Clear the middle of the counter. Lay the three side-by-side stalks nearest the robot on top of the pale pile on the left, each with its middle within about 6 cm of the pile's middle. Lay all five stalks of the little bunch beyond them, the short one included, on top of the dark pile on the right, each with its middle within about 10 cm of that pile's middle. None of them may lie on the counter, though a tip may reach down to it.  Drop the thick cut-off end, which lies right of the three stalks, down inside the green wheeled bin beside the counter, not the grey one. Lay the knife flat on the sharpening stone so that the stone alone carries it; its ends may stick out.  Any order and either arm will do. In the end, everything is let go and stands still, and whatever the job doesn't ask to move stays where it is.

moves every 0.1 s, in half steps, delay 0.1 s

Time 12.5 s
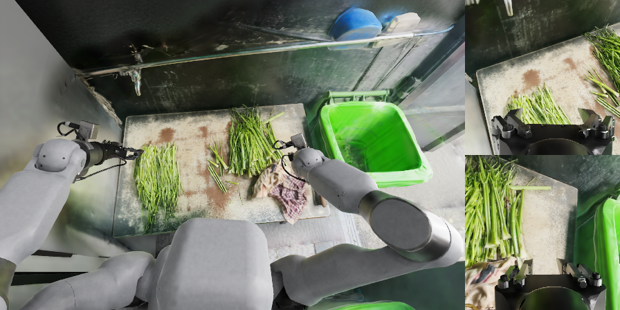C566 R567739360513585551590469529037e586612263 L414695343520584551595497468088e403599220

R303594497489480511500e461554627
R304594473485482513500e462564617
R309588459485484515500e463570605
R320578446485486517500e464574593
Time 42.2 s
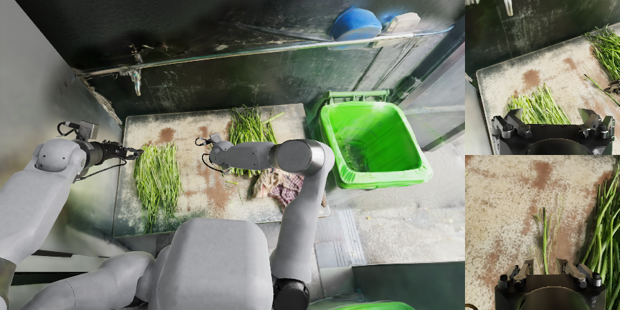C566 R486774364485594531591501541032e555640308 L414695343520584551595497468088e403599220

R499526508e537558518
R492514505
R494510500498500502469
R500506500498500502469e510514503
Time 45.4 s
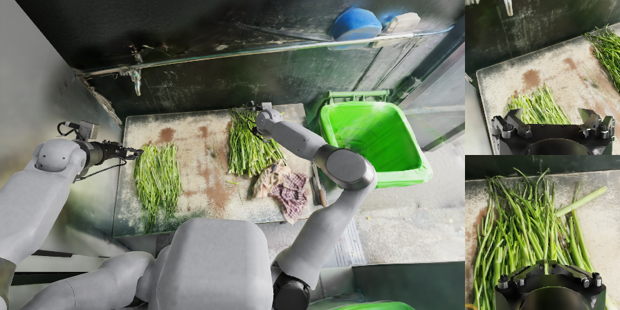C566 R539756391499594534600500503005e585645298 L414695343520584551595497468088e403599220

hold
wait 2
R500530500
R500554500
R502556494
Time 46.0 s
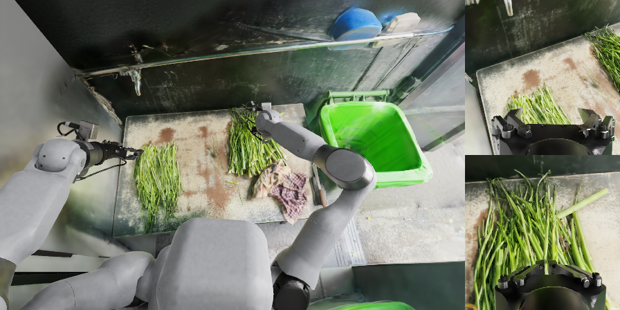C566 R538760391498594534600501503005e584646299 L414695343520584551595497468088e403599220

R504532498
R504516502
R504510502498500500514
R504504500498500500514
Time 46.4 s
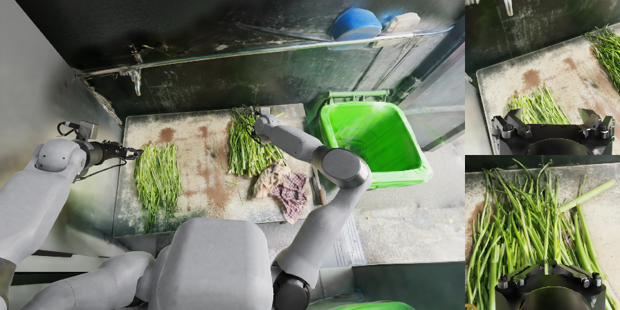C566 R538764391498594534600501503006e584649300 L414695343520584551595497468088e403599220

R504498500500502500512
R504494500
R502460500500500500512
R502428498500500500511
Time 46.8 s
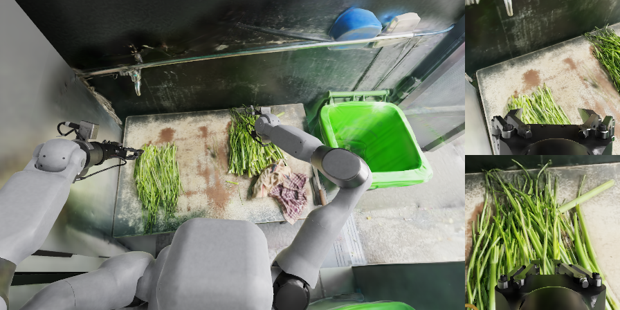C566 R539762391498594533600501503020e584647300 L414695343520584551595497468088e403599220

R500444502500500500508
R500482500
R504504498
R504504500
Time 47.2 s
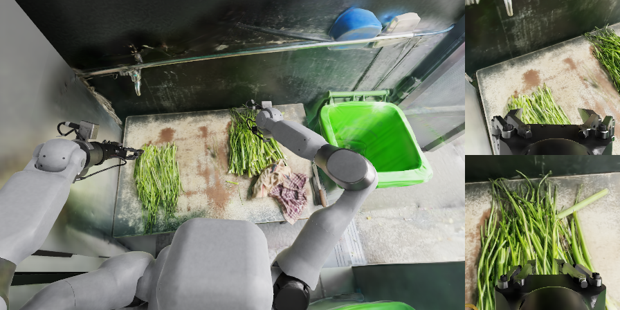C566 R538754391498594534600501503028e585644298 L414695343520584551595497468088e403599220

R504504498
R504506498
R504504498
hold
hold
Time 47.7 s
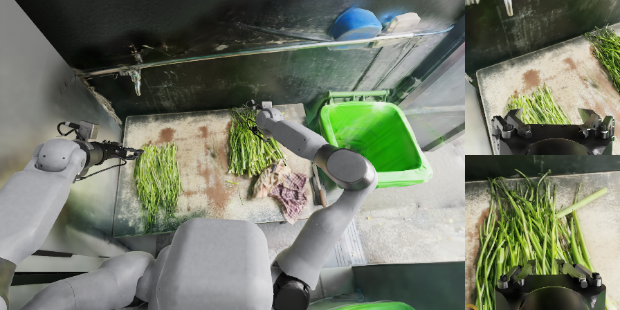C566 R539755391498594533600501503028e585644298 L414695343520584551595497468088e403599220

hold
R498500502502498500500e500498500
R488498503506492500500e498494498
R474494504510482497500e494488496
R458494499512472497500e490480497
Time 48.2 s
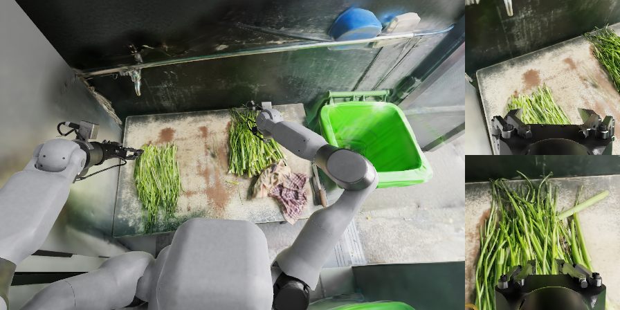C566 R537754392497593537600500509028e584643297 L414695343520584551595497468088e403599220

R445494494512464497500e486476497
R439496480512456495500e484472495
R430498467512448493500e481466493
R424506445508442493500e481464491
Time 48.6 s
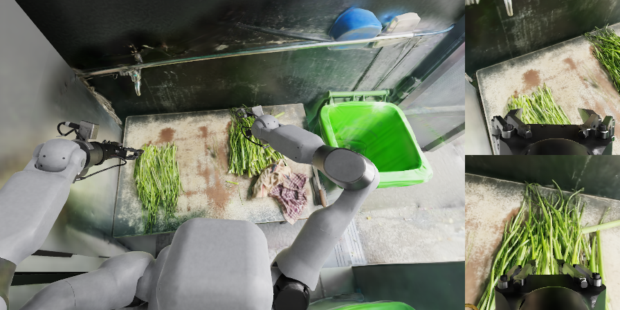C566 R525753390488589543592495538028e581638296 L414695343520584551595497468088e403599220

R425514423504438494500e479464489
R431520402499436492500e479462487
R444526384493436490500e479464487
R459530370487436491500e481466485
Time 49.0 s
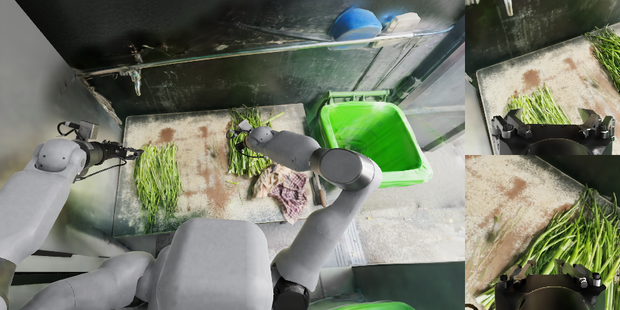C566 R511757372474590534566490575028e577631294 L414695343520584551595497468088e403599220

R479532365485440489500e481468485
R495530368483446489500e483470485
R506524375483454489500e485474487
R515518395485462489500e487478489
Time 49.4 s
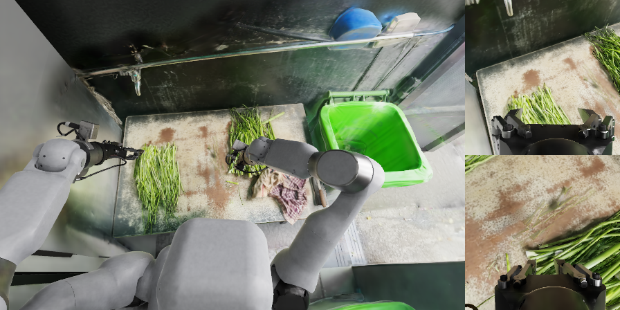C566 R509763347472595513532496595028e574625292 L414695343520584551595497468088e403599220

R514514417487472491500e489484491
R511508449492484495500e494490494
R504502478498492498500e498494496
R502500494
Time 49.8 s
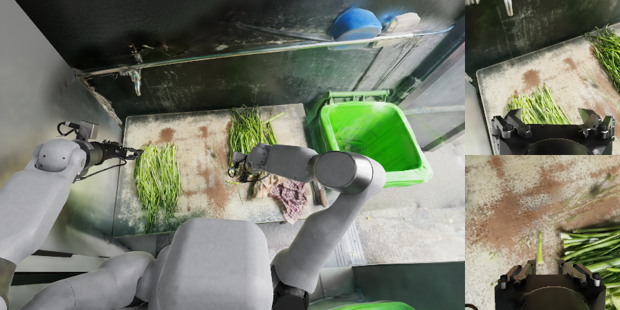C566 R511765336475597504519501598028e572623291 L414695343520584551595497468088e403599220

hold
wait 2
R490528495
R481556493498502500500
R483552487
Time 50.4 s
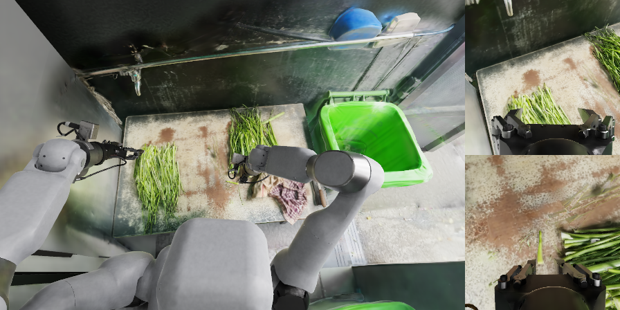C566 R510770335475597504519501598028e572625293 L414695343520584551595497468088e403599220

R488534497
R488526503
R490524503e509528515
R492518503e513526511
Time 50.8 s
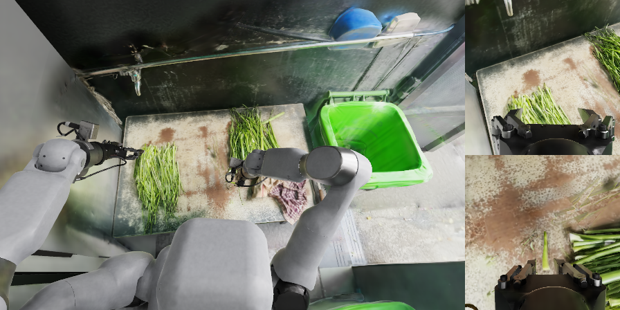C566 R508776334475597504519501598028e570630297 L414695343520584551595497468088e403599220

R494508502500500502473
R496502502500500500473
R498502500500500500482
R498500500500500500493
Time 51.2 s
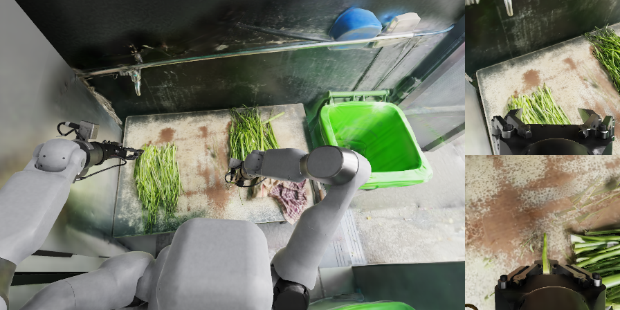C566 R508777335475597504519501598008e572632298 L414695343520584551595497468088e403599220

R498500500500500500493
R498500500500500500493
R498488500
R500476500
R500432500
R500396498
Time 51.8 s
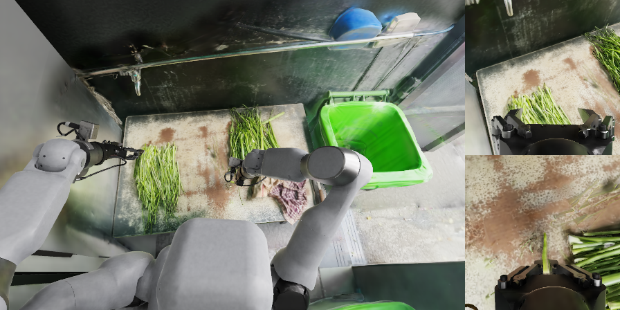C566 R508772334475597503520502598008e572629296 L414695343520584551595497468088e403599220

R496424502
R498474500
R502502494
R502500496
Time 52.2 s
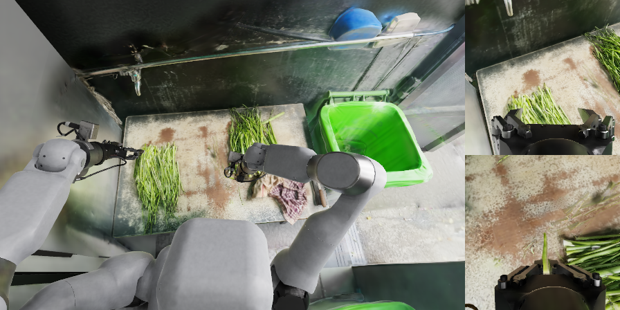C566 R507762335475597504519501598008e573623290 L414695343520584551595497468088e403599220

hold
hold
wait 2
R524496526504508500493e508500493
R596486592512528495493e527496480
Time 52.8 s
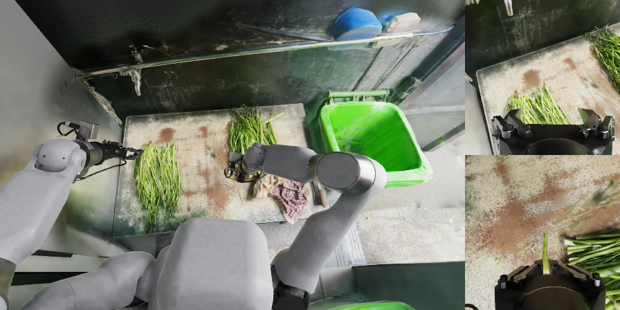C566 R509762335475597504521501598008e576623288 L414695343520584551595497468088e403599220

R702466667521552489493e552496462
R811442703529572482493e570496445
R715456628519548487493e546498463
R761446600521554485493e547502457
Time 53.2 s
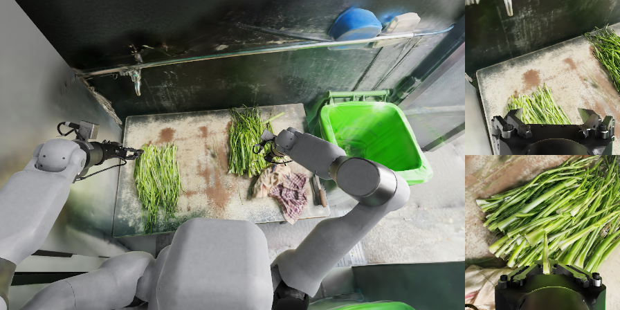C566 R555755366490596525555485582008e585622281 L414695343520584551595497468088e403599220

R864426579525572480493e564506440
R800442556519558483493e551506452
R775444505515552485493e543510457
R807438469515558485493e551514448
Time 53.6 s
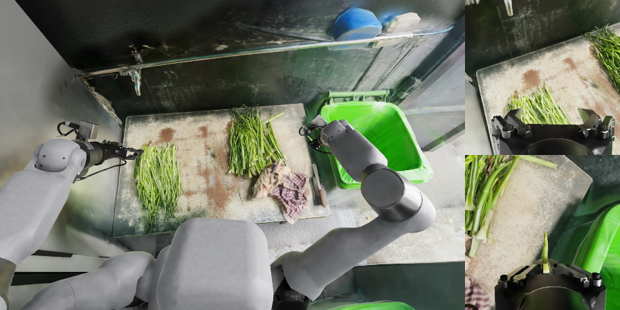C566 R609744375511593536579470554008e595624272 L414695343520584551595497468088e403599220

R746456467511544487493e539514461
R666466463507530489493e524510474
R622472468506522494493e519508479
R590482474504516494493e513506485
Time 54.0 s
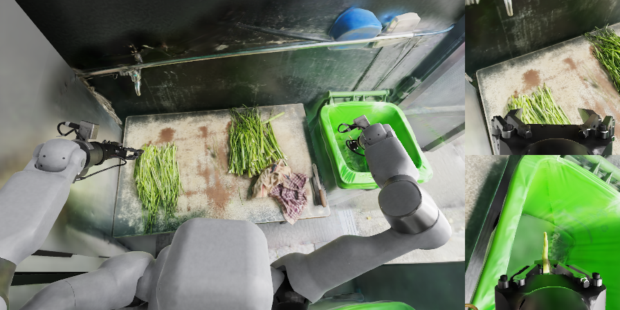C566 R654737365529589535588461527008e601625266 L414695343520584551595497468088e403599220

R518490499
R500494506
R498498504
R500498504
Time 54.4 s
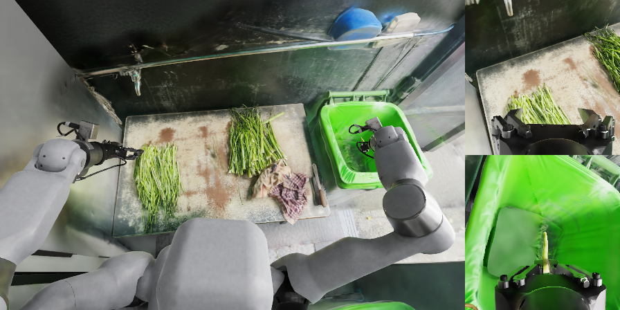C566 R656736365530589536588460526008e602626264 L414695343520584551595497468088e403599220

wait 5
R500496500500500500537
R500494500500500500537
R500452500500500500531e468468506
R502412498500500500512e452450501
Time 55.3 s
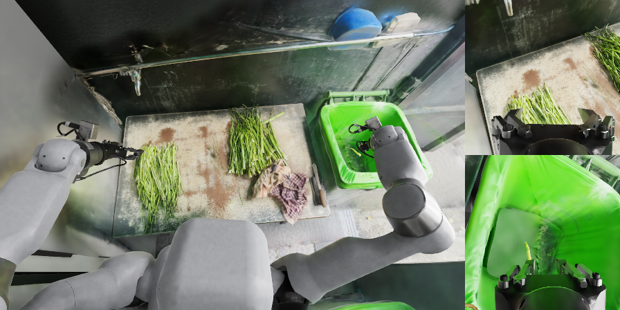C566 R655734365529589535588461526042e600624264 L414695343520584551595497468088e403599220

R506428504
R506476498
R502506494
R500504496
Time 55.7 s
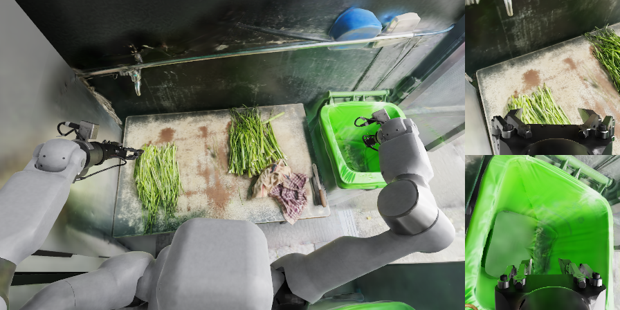C566 R656724366530588536588459526044e596619265 L414695343520584551595497468088e403599220

R500504496
R500502496
hold
hold
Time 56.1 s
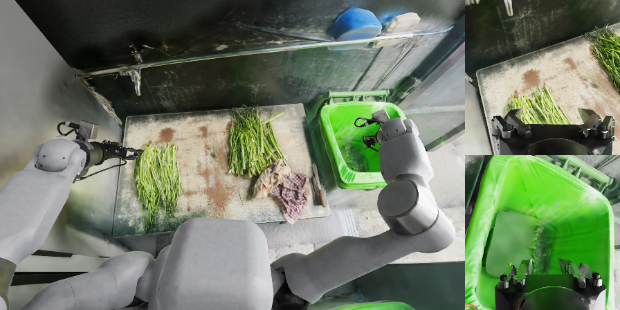C566 R656724365530588536588460526044e596619264 L414695343520584551595497468088e403599220

hold
hold
hold
hold
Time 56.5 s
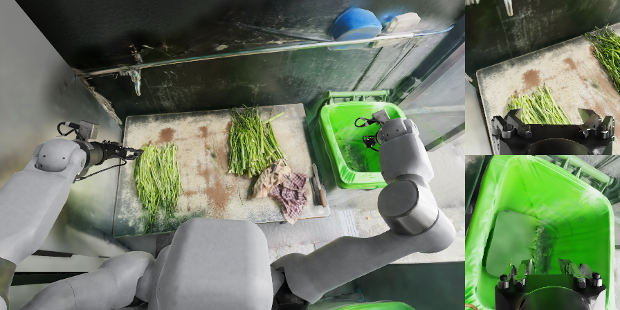C566 R656724365530588536588460526044e596619264 L414695343520584551595497468088e403599220

hold
hold
hold
hold
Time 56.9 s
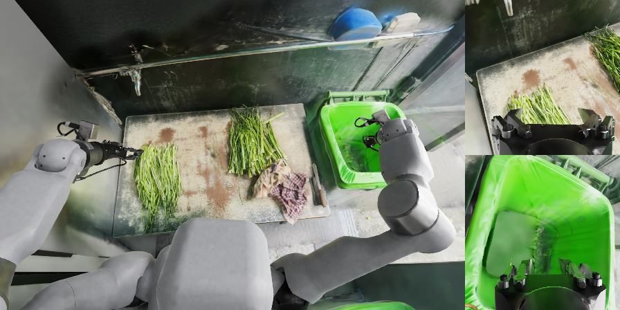C566 R656724365530588536588460526044e596619264 L414695343520584551595497468088e403599220

done
